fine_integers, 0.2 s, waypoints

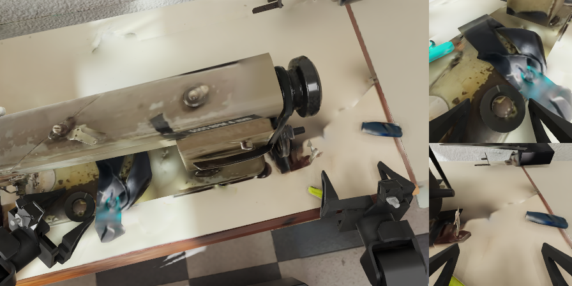R 436 -248 39, 92 -4 -39, -3 -100 2, 99. L 473 248 13, 52 -66 -54, -79 -62 -1, 71. Camera 371 13 677, 25 -5 -97, -19 -98 0
43627,-24808,3904,25869,-218,17169,9912,47290,24801,1334,21947,-10795,12098,7146

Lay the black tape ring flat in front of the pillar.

43627,-24808,3904,25869,-218,17169,9912,47281,24132,1119,21841,-10637,12126,7282
